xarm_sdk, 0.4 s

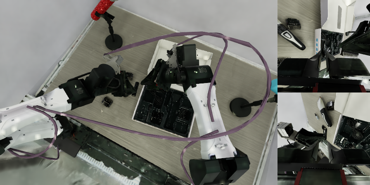R 333 60 182, -8 70 -71, 9 -71 -70, 35. L 292 113 141, 64 -42 -64, 17 -74 65, 17. Camera 144 -3 770, 23 13 -97, 47 -88 -1
right.set_servo_cartesian([332.8, 60.5, 181.7, -135.5, -0.7, 6.9])
right.set_gripper_position(340)
left.set_servo_cartesian([292.0, 112.8, 141.5, 134.8, -24.1, 35.0])
left.set_gripper_position(161)

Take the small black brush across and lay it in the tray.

right.set_servo_cartesian([334.9, 59.8, 181.8, -135.5, -1.1, 6.8])
right.set_gripper_position(346)
left.set_servo_cartesian([292.9, 102.1, 160.1, 130.3, -24.3, 35.9])
left.set_gripper_position(97)
